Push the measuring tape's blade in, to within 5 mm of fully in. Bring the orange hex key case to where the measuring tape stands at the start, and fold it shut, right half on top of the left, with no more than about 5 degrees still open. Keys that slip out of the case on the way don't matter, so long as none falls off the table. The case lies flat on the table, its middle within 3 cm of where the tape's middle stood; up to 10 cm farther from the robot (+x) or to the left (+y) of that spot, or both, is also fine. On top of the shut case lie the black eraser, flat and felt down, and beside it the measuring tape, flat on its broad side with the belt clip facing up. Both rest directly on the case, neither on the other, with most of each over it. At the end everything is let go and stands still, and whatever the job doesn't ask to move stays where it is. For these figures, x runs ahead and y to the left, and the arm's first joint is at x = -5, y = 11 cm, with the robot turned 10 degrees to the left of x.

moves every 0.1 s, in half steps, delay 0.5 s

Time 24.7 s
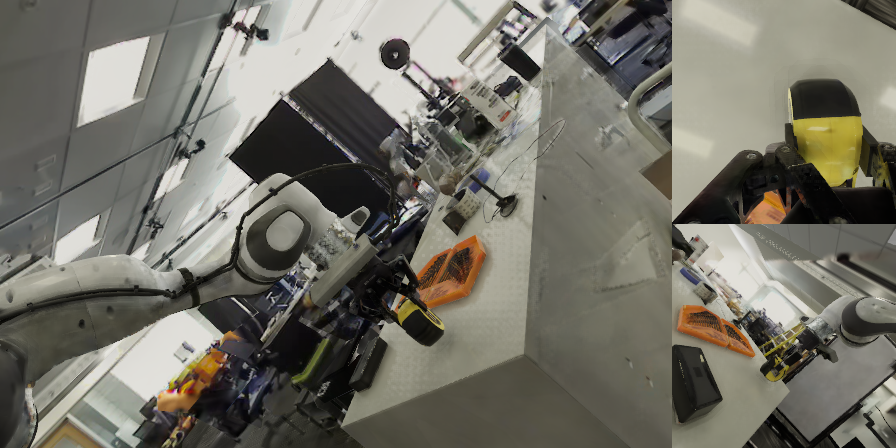C504 R476571430499600502402499521044e396474344

R476488560491512498490
R475490565491514498490
R470490572493518497490
R480492559493514497490
R478492560493512497490
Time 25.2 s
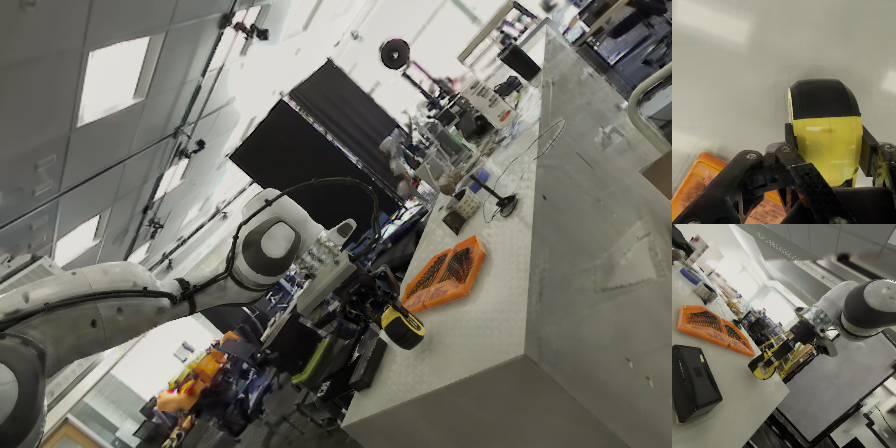C504 R467571442499600503405498531044e395476348

R481492555493512497490
R483490553493512497490
R484492548493510497490
R493492536493508497490
R501502524493506497490
